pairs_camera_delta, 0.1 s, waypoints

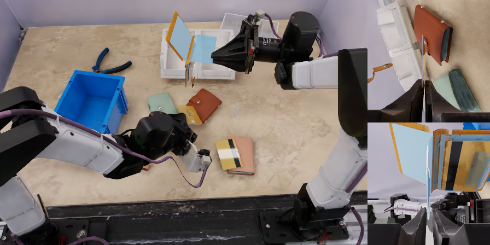R 78 -159 641, -99 -12 7, -1 54 84, 6. L -3 -11 743, 60 -31 74, -30 77 56, 1. Camera 702, 0 -53 -85

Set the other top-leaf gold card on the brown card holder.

R: position x=+0 y=+0 z=+0 rotation rx=-0.3 ry=+0.7 rz=+0.3 grip=-6 | L: position x=+14 y=-15 z=+4 rotation rx=+0.8 ry=+1.8 rz=-1.3 grip=-1
